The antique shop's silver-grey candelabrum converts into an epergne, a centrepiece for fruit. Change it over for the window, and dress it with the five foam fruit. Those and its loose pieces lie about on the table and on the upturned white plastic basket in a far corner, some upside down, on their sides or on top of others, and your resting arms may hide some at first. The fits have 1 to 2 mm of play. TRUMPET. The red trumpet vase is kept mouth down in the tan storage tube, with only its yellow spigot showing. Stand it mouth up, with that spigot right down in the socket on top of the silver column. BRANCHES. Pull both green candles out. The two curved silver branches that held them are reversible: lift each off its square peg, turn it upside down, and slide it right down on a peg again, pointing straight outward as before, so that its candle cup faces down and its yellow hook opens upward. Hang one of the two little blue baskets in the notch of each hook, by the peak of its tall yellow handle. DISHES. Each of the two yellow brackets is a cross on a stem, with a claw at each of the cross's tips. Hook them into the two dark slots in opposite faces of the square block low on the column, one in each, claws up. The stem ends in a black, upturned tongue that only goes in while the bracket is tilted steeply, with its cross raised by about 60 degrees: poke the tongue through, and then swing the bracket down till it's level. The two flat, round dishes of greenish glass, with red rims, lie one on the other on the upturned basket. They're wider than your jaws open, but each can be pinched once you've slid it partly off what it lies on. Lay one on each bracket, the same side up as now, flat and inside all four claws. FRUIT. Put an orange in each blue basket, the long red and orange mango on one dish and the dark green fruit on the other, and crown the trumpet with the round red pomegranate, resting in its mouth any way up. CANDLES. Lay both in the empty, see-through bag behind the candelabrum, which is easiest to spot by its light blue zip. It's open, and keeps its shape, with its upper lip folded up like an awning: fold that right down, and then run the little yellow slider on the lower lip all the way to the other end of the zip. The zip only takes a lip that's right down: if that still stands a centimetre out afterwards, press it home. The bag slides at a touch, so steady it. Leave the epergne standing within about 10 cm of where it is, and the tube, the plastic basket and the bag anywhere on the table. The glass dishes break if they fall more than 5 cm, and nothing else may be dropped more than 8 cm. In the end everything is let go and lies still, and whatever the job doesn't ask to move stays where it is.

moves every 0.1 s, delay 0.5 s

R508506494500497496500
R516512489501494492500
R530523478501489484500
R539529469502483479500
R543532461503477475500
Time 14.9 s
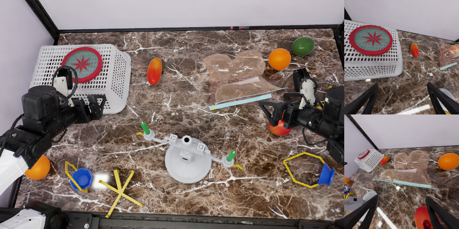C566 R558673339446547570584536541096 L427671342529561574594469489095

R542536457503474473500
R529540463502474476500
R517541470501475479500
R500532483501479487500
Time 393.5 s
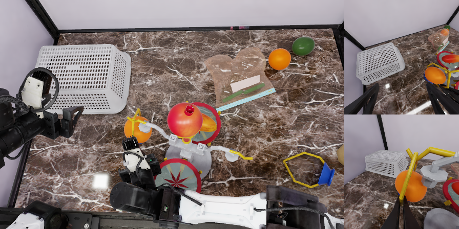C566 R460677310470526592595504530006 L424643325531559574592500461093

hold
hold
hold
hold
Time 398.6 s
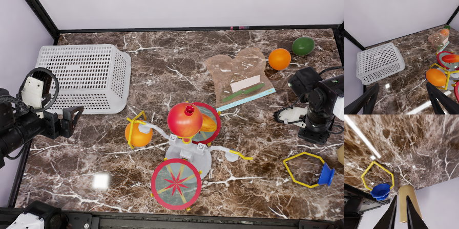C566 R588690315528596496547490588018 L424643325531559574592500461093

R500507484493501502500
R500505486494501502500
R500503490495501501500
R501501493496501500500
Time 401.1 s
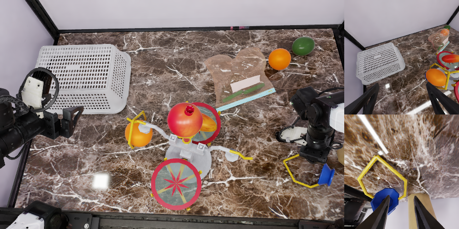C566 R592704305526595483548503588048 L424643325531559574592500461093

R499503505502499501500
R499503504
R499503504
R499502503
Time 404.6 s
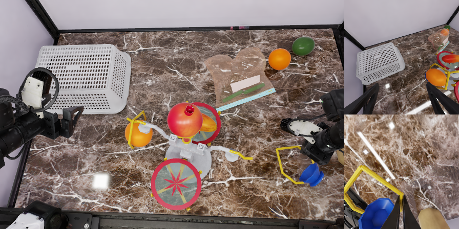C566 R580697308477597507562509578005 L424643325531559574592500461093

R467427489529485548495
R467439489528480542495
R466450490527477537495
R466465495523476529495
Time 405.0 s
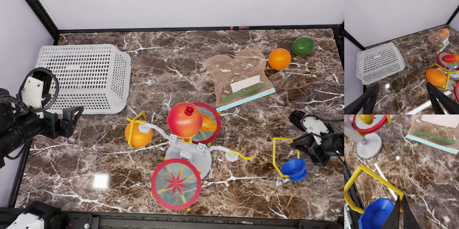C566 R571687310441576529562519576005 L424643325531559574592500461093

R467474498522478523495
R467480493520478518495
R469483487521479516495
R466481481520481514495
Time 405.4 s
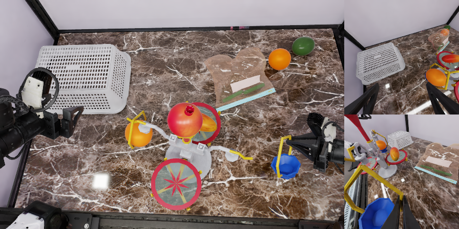C566 R563673308416538539549520585005 L424643325531559574592500461093

R463479477521481513495
R466478485517486510495
R472477495515492508495
R484478502512498506495
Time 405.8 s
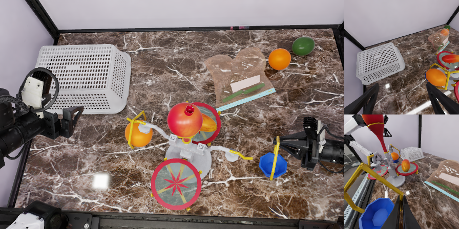C566 R554673308405516526529519594005 L424643325531559574592500461093

R491480504510501505495
R496483506508502504495
R497486505506501503495
R497488504505501503495
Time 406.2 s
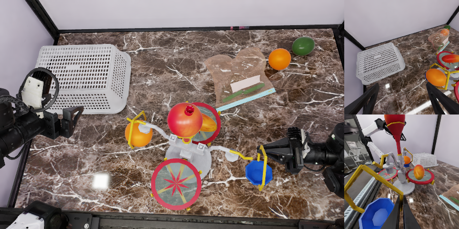C566 R543674302401506510511512599005 L424643325531559574592500461093

R497489504504501502495
R497490504504501502495
R498492503503500501495
R499493503
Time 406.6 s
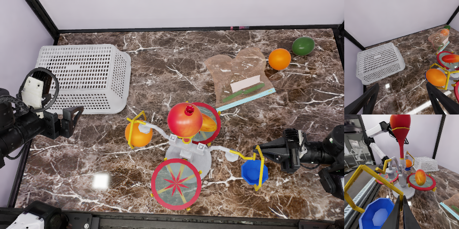C566 R540671302400503509509506599005 L424643325531559574592500461093

R499495502
R500498500
hold
hold
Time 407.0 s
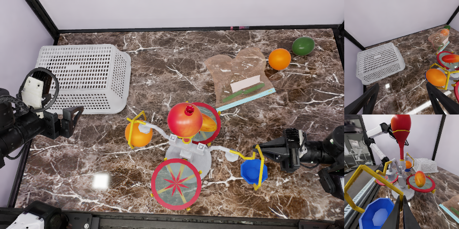C566 R540670302400502509509505599005 L424643325531559574592500461093

hold
hold
hold
hold
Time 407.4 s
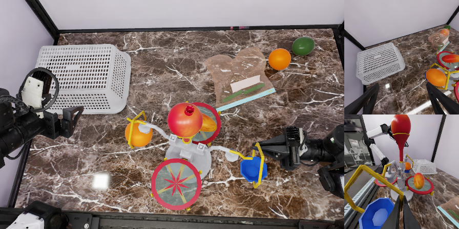C566 R540669303400501509509503600005 L424643325531559574592500461093

hold
R493502501
R487502502499500501495
R483501504
R483502508
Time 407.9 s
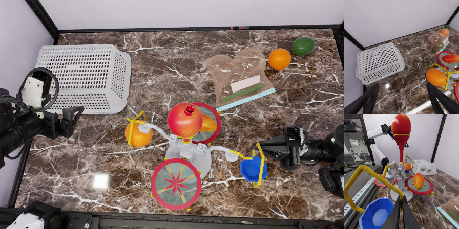C566 R540668303400501509509502600005 L424643325531559574592500461093

R484498510
R485497510
R488497509
R492498508
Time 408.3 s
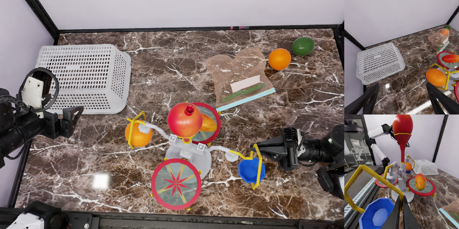C566 R537669302400501507507503600005 L424643325531559574592500461093

R496503506
R498507505
R499510504
R500510502
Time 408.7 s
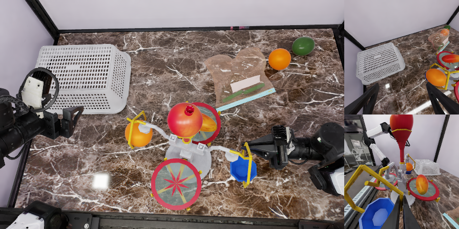C566 R532669304400501507507504600005 L424643325531559574592500461093

R500507500
R501507499
R501509498
R502511498
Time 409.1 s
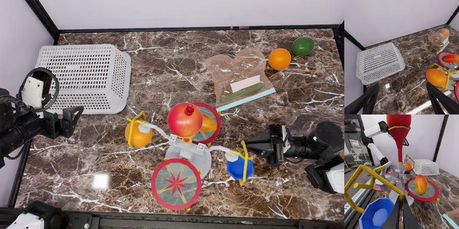C566 R531671305400501508508504600005 L424643325531559574592500461093

R502510497
R502507496
R502505496
R502505496
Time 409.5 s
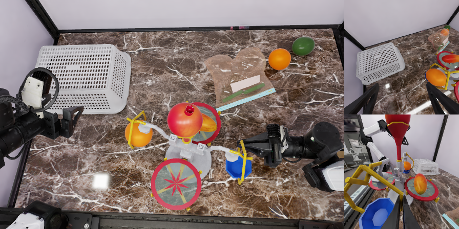C566 R531672306400501508508503600005 L424643325531559574592500461093

R502506496
R502506496
R502506497
R501503499
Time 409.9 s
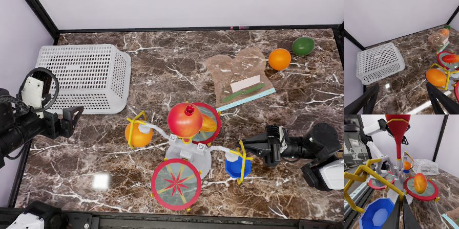C566 R531674307400500508508502600005 L424643325531559574592500461093

hold
hold
hold
hold
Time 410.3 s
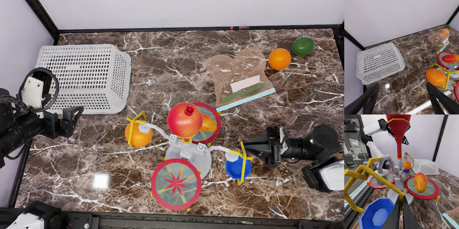C566 R531674306400500509509502600005 L424643325531559574592500461093

hold
R500501500500500499525
R500501500500500499526
R500501500500500499521
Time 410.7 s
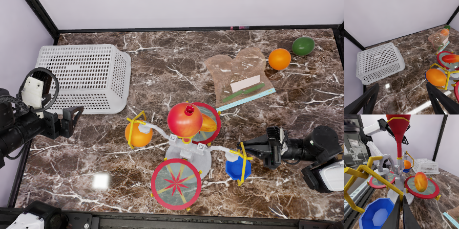C566 R531675306400500509509503600005 L424643325531559574592500461093

hold
hold
hold
hold
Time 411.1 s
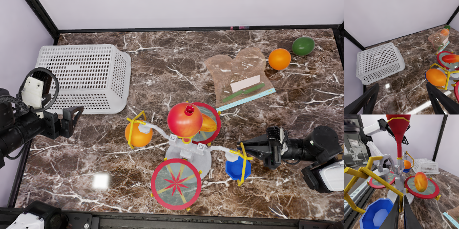C566 R531675306400500509509503600018 L424643325531559574592500461093

R500498500
R500498500
hold
hold
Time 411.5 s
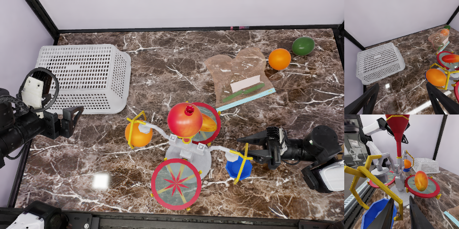C566 R531675306400501509509504600030 L424643325531559574592500461093

R510499500500500501540
R520499499500500501540
R529499498500499501540
R533498496501498501527
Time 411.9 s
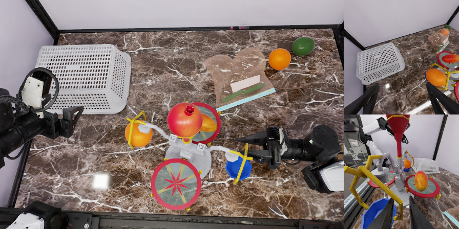C566 R531675306400501509509503600030 L424643325531559574592500461093

R524497506500501500520
R515500517499504499507
R512504540496511497500
R514508562494518495500
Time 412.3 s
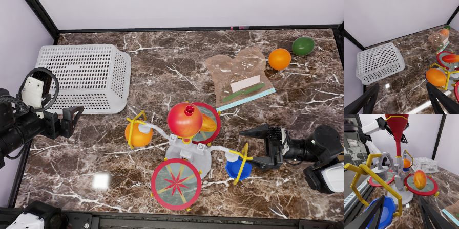C566 R534676306401502511511504599072 L424643325531559574592500461093

R522512578492525493500
R529519583490529491500
R536525581488530489500
R540527580487529488500
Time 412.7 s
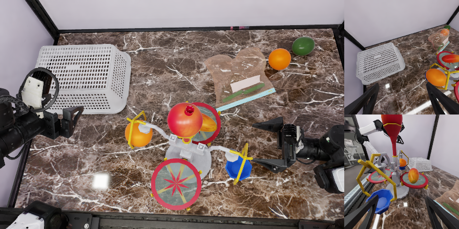C566 R541675309401501515516504599094 L424643325531559574592500461093

R543529577487529487500
R546530575487528487500
R549532571487528486500
R552532570487527486500
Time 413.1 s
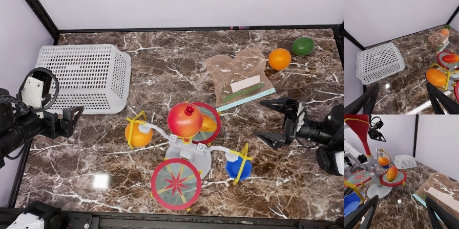C566 R548676330407508537537506593094 L424643325531559574592500461093

R558533566486527484500
R562533562486526484500
R557535555486523484500
R549537550487520486500
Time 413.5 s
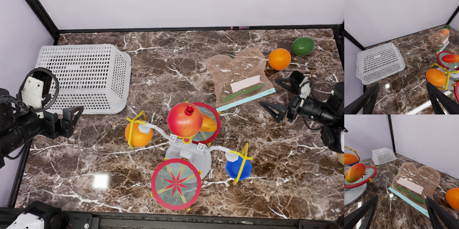C566 R560681352423522560562508578094 L424643325531559574592500461093

R529534537490513490500
R513529527493508494500
R506518515497504497500
R503508511
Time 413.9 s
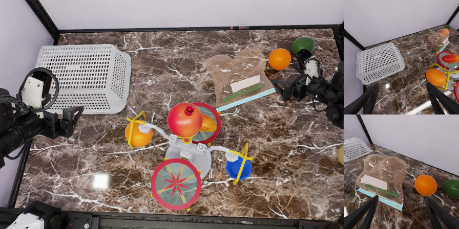C566 R577688372444539573581505558094 L424643325531559574592500461093

R502500509
R501498508
R500498508
R500498508
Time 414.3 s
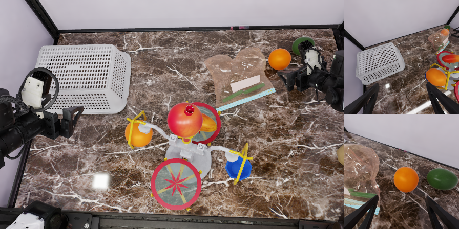C566 R586698382459552575588503547094 L424643325531559574592500461093

R500498507
R500499504
R500499502
R500498502
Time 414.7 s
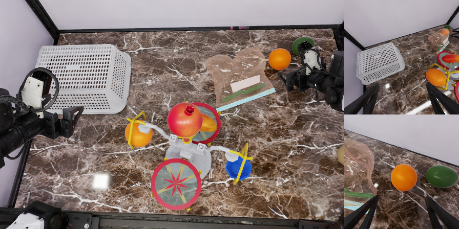C566 R586699382461553575589502545094 L424643325531559574592500461093

R500498502
R500498502
R500498501
R499498501
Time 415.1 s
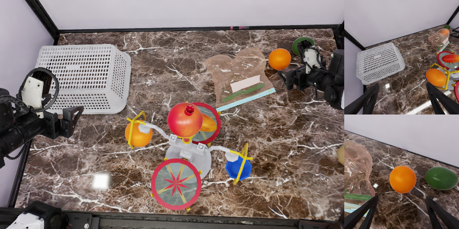C566 R586699383461553575589502545094 L424643325531559574592500461093

hold
hold
hold
hold
R498501503
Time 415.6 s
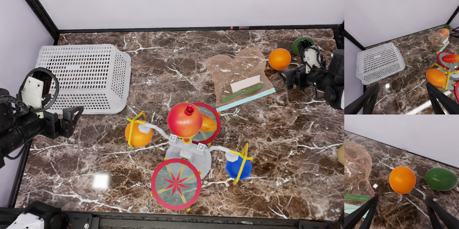C566 R586699384461552576589501545094 L424643325531559574592500461093

R496502507
R491507516
R486511521
R482516524
R482519524
R487516519498502500500
R493512515498503500500
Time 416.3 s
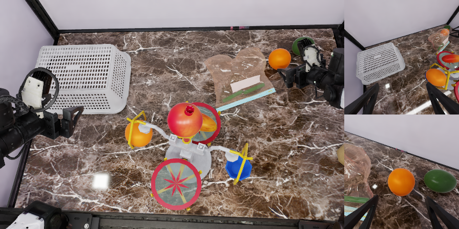C566 R587699386461551576589501545094 L424643325531559574592500461093

R497507507498504500500
R500503504498504500500
R501503501498503500500
R501503500498503500500
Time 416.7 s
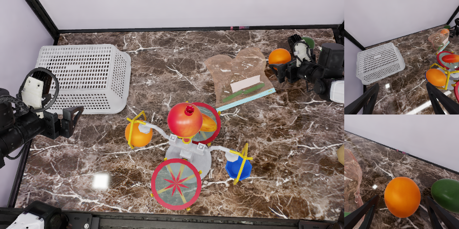C566 R581703394458551575588501548094 L424643325531559574592500461093

R500503500498502500500
R500504499498502500500
R500503499
R500503499
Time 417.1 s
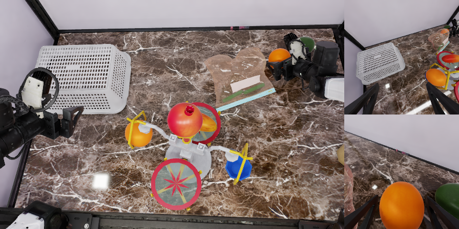C566 R580705397459551576588501547094 L424643325531559574592500461093

R500503499
R500503498
R500503498
R500502498
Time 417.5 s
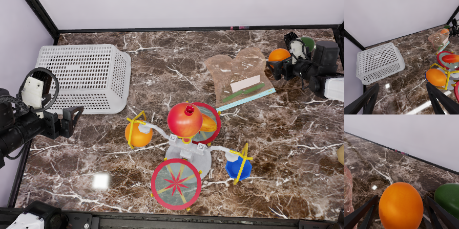C566 R580705397460551576589501546094 L424643325531559574592500461093

R500502499
hold
R500501499500500500463
R500500499500500500463
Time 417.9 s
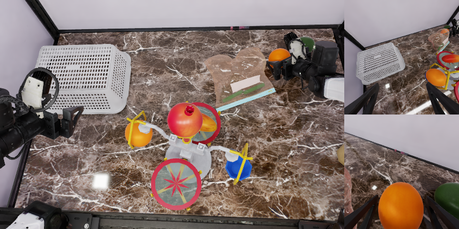C566 R580705397460551576589501546094 L424643325531559574592500461093

R500500500500500500476
R500500500500500500493
R500500500500500500493
R500500500500500500493
hold
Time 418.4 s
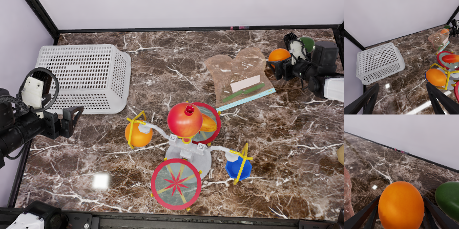C566 R580706397460552576589502545073 L424643325531559574592500461093

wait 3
R500489500
R500477500
R500466500
R500455500
R500452488500497500490
R501451478499495501490
R501453455495490503490
R501460433491485504490
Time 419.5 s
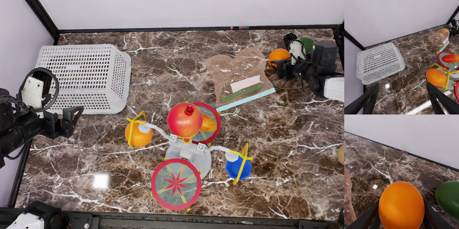C566 R580706396460553575589502545065 L424643325531559574592500461093

R500469416487482506490
R501472411487481508490
R497475409487482510490
R493478407487482512490
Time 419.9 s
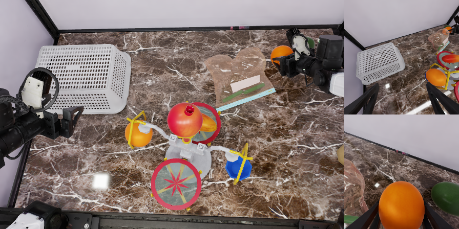C566 R580697394459556572589504546065 L424643325531559574592500461093

R487479406487482514490
R483478406488482516490
R475480407488482516490
R469481407488481517490
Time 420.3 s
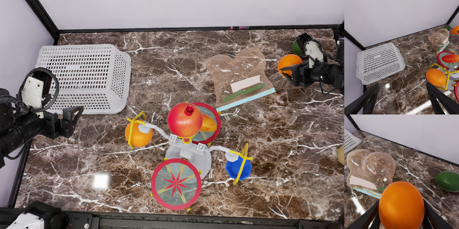C566 R580687373448560561582514556065 L424643325531559574592500461093

R461484410488480517490
R456487411487479516490
R449490412486477515490
R449491413486477514490
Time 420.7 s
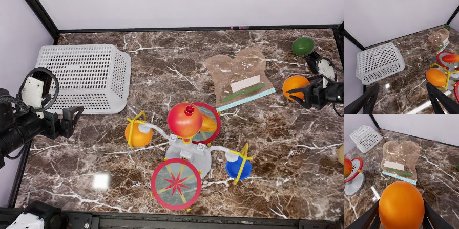C566 R577680349435560547572528564065 L424643325531559574592500461093

R454493414485477513490
R459494413484478512490
R470495424484482510490
R479496435485485509490
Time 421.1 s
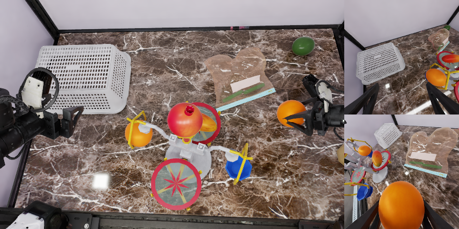C566 R566676326422555530557542571065 L424643325531559574592500461093

R490496459488491507490
R496497474490495506490
R499498484492498505490
R499498486493498505490
